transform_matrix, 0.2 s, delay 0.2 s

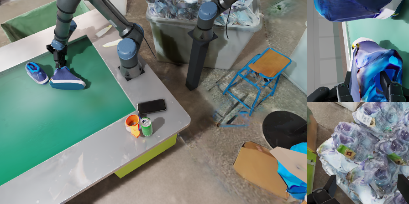R 372 -362 420, 49 2 -87, 1 -100 -1, 88. L 245 719 46, -83 51 -23, 19 -14 -97, 44. Camera -845 591 1106, 43 -22 -87, -52 -85 -4
right matrix: 0.872 0.011 0.490 0.372 0.003 -1.000 0.018 -0.362 0.490 -0.014 -0.872 0.420; gripper: 0.088
left matrix: 0.527 0.188 -0.829 0.245 0.850 -0.137 0.509 0.719 -0.018 -0.972 -0.232 0.046; gripper: 0.044

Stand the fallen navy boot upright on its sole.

left matrix: 0.527 0.188 -0.829 0.240 0.850 -0.138 0.509 0.721 -0.018 -0.972 -0.232 0.044
